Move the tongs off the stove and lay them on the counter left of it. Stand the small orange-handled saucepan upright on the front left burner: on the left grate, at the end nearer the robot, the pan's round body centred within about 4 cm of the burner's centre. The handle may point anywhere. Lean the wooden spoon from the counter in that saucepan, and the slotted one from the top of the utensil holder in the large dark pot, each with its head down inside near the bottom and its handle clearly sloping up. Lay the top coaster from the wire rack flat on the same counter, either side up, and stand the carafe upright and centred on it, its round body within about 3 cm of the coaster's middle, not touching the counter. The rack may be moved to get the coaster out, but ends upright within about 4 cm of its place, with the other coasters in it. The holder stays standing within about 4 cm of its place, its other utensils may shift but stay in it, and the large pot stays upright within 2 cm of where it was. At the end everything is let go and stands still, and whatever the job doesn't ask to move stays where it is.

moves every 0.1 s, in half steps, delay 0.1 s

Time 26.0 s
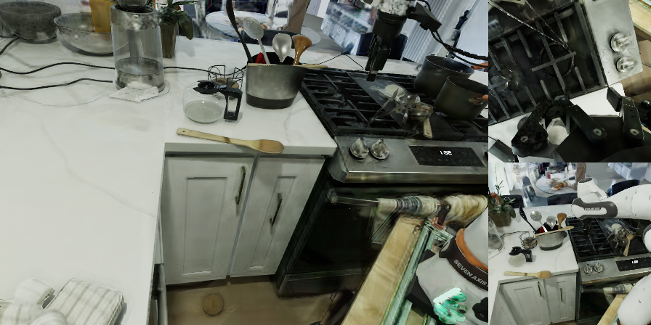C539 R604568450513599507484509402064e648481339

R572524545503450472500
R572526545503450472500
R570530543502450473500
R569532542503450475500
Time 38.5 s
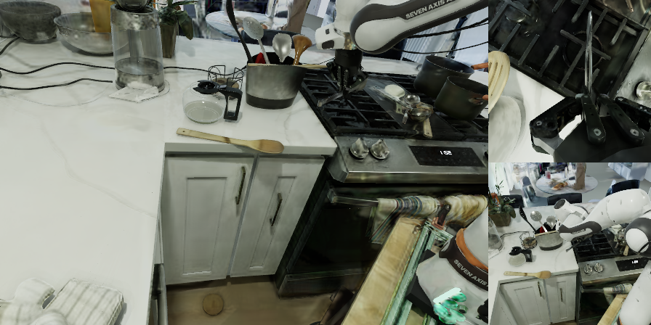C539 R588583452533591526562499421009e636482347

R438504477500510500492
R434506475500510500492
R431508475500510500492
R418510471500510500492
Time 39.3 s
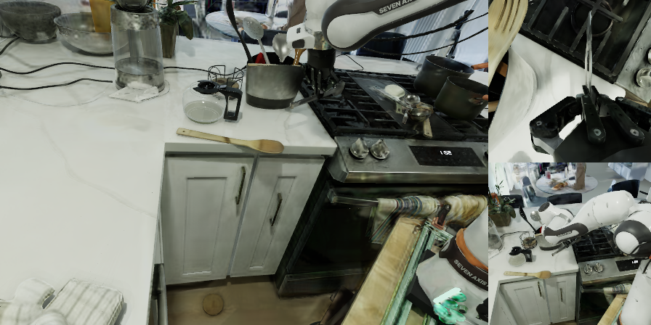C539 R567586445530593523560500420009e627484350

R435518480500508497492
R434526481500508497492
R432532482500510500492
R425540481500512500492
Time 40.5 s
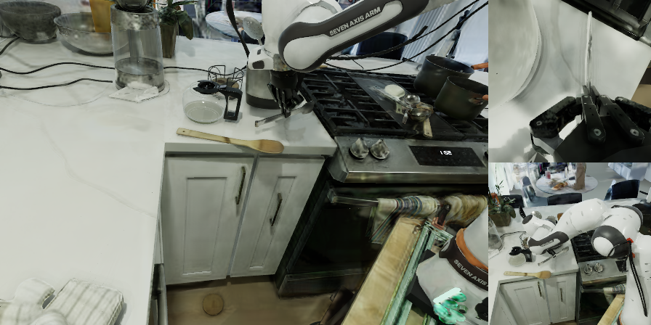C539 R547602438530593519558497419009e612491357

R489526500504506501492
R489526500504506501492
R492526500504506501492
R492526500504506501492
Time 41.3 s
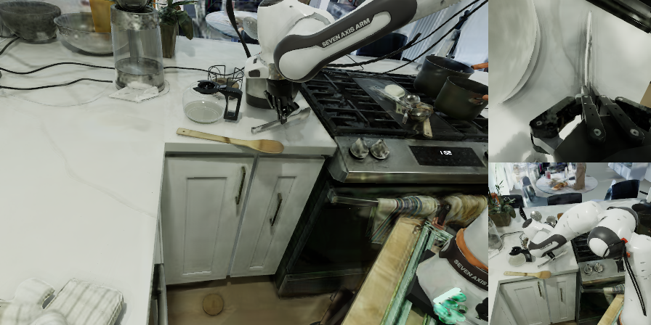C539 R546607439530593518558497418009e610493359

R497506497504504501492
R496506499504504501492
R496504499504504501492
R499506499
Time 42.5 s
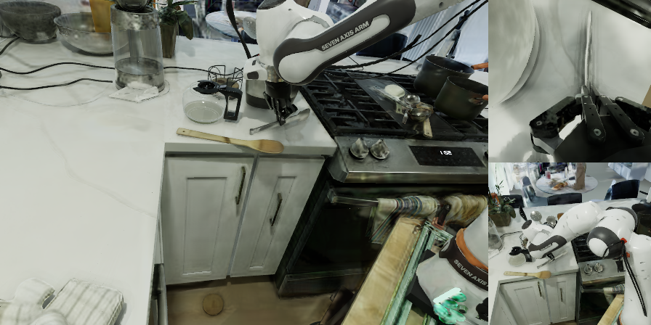C539 R545608438530593520556499417009e609493359

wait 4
R503502500500500500540
R503500500500500500540
R503500500500500500540
R499496501501500501540
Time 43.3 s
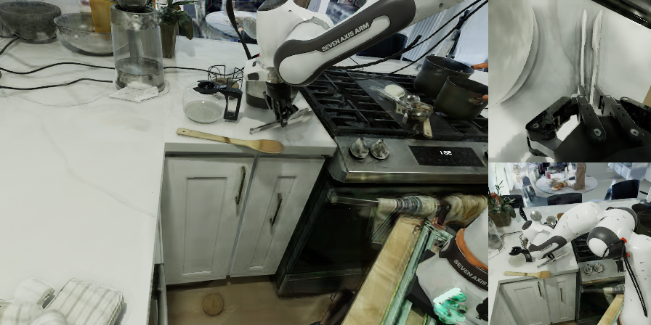C539 R546609438531593519556499417030e609493359

R497494503501500501531
R496492501501500501522
R497492503500500500513
R499492501
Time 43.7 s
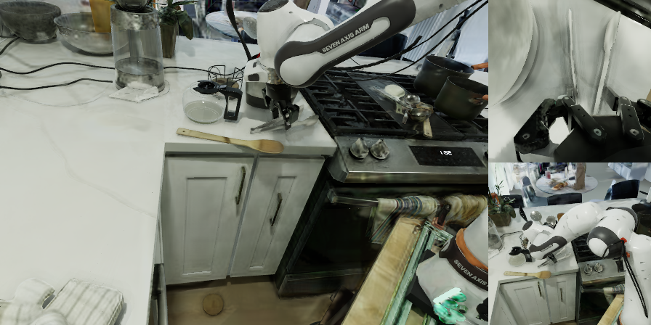C539 R546609438530593520557499418061e609493359

R499492501
R499492501
R499494501
R500496500
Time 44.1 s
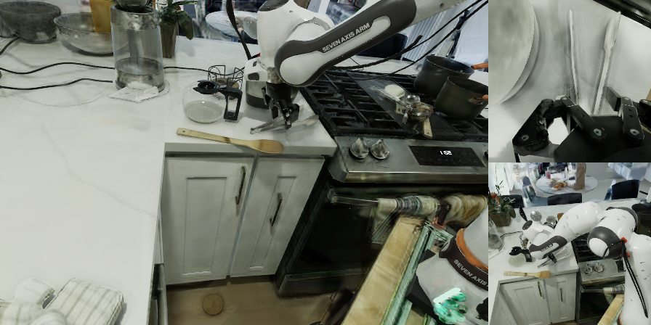C539 R545609438530593520557500418061e610493359

hold
hold
hold
hold
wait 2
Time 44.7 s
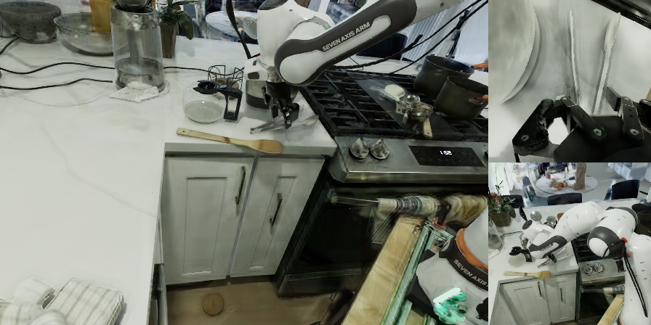C539 R545608438530593520556499417061e610493359

hold
hold
hold
R499454499
R497406500
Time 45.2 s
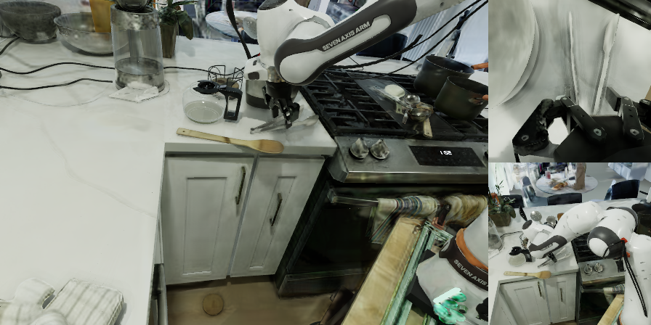C539 R546608439531593520556499417061e611492358

R497364506500502503484
R496342507500506506484
R496338513500510508487
R494346517498514510500
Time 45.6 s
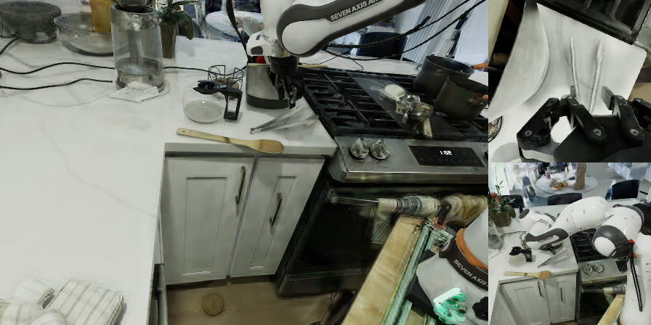C539 R546586441531593521553501415045e614490356

R491366542497518511500
R487384566497520514500
R482426588496518513500
R476464599497518511500
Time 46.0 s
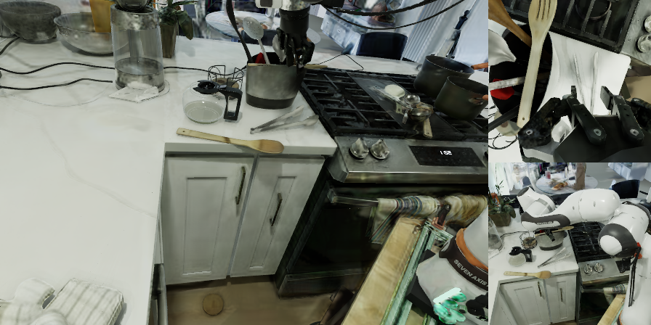C539 R546564448528594520544506410045e616489356

R471494599497516508500
R468512579497512506500
R467520569496508504500
R467520560496506504500
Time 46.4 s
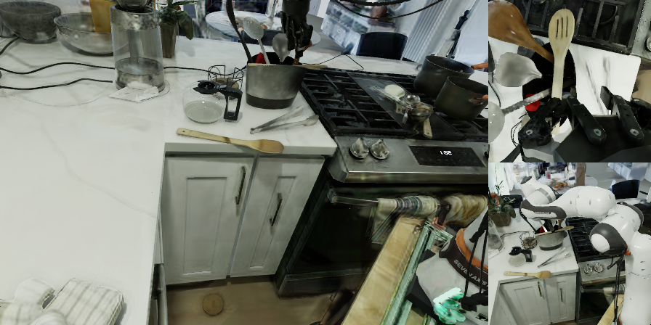C539 R545562460526595518536508407045e612493362

R470518555496504504500
R474516548496504504500
R477514542497502506500
R478514535497502506500
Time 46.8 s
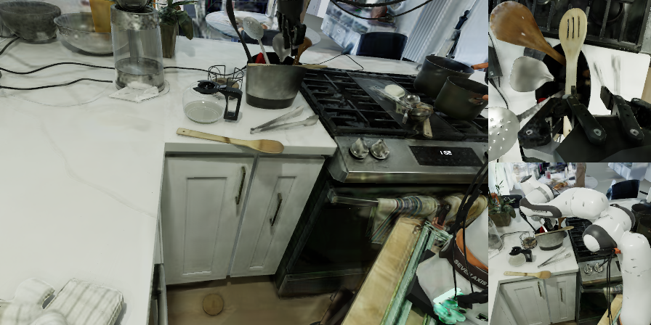C539 R544563467526595517533508406045e608497367

R481512530496500504500
R481512527
R480512525496500504500
R480514525
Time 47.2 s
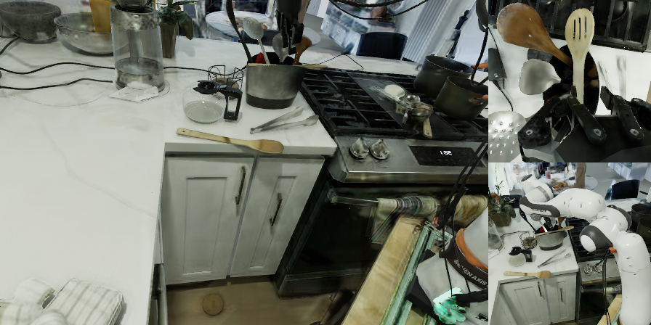C539 R543563471526595517532508406045e606500370

R483514520
R484514515
R484512510
R486510506
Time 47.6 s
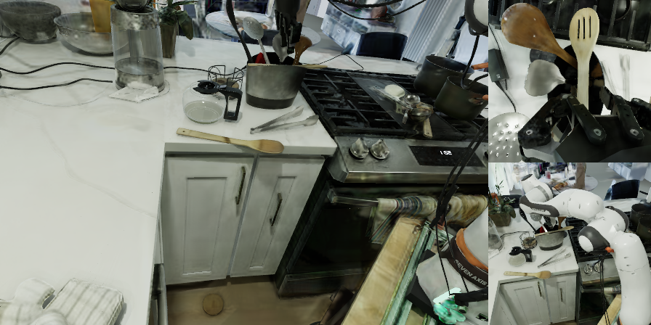C539 R543563472525595517531508405045e605502371

R486510506
R487512504
R490510504
R493508504
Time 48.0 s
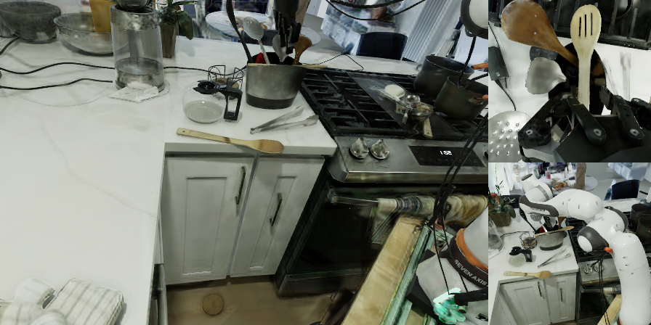C539 R541564473524596516532507405045e604502372

R496504501
hold
hold
hold
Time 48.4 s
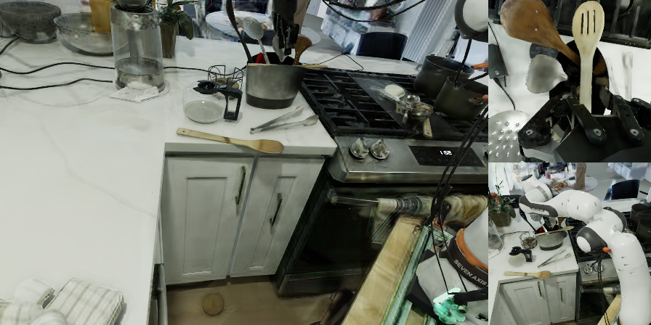C539 R541565473524596515532507406045e603503373

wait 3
R499520499494502497500
R497538497489502497500
R496550501487502496500
R494552508487502496500
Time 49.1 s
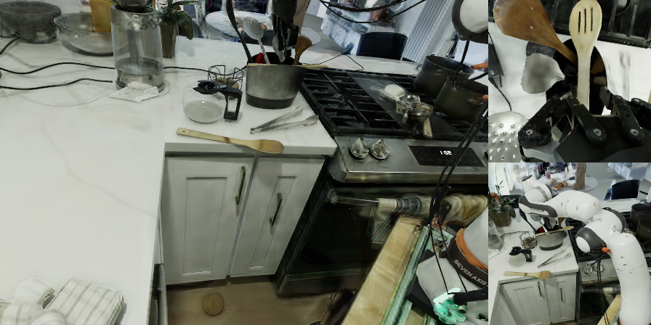C539 R541569472526596510531502405045e602505374

R494538511492502497500
R496530513
R498522513
R500520508
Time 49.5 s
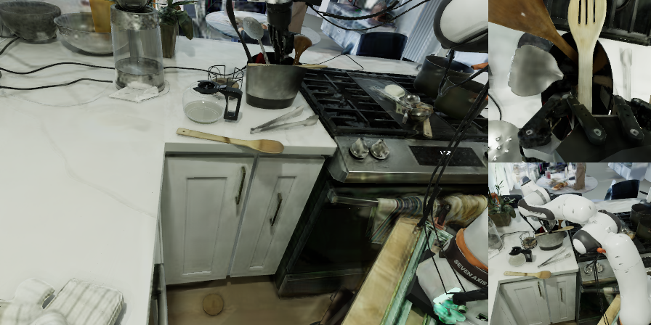C539 R540574472527596508531499405045e600508376

R500520508
R500520508
R500524508
R500524508
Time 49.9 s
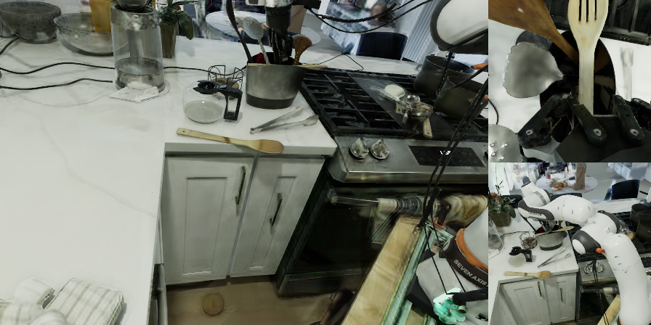C539 R540576472528596507531498405045e599509377

R498520510
R498516510
R498512510
R498510510
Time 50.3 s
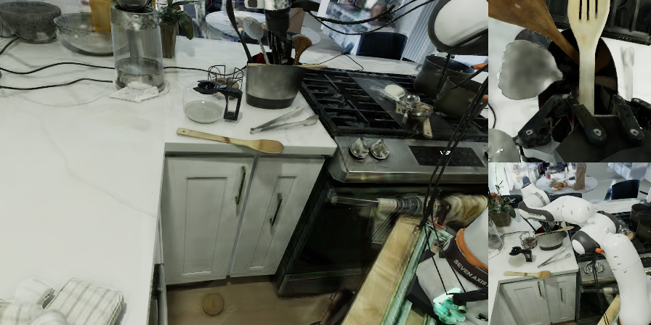C539 R540577472528596507531497405045e599510377

R498510510
R498510510
R500508506501500504460
R499506501500500503460
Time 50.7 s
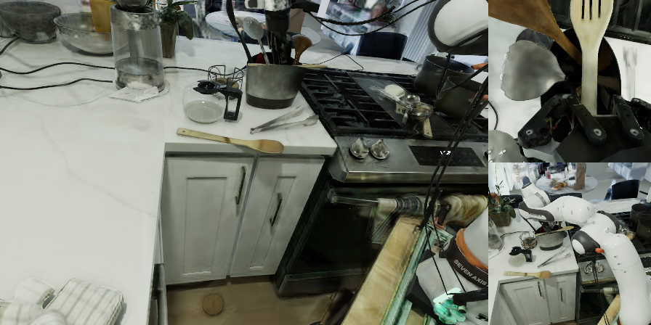C539 R540578474527596508531499405037e599510377

R499502496499500501460
R499498496500500500469
R499496496500500500476
R499496496500500500476
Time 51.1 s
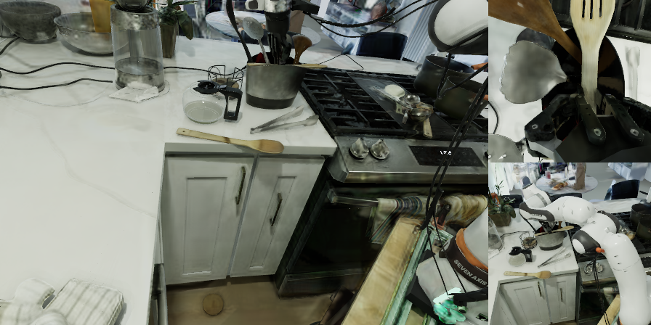C539 R540579474527596507531499405025e600510377

R500496497500500500476
R503496497
R504496499
R504498499
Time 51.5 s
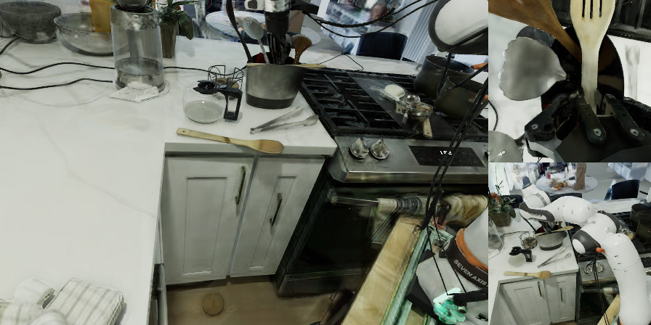C539 R540578473526596507531499405025e600510377

R504498499
R504498499
hold
hold
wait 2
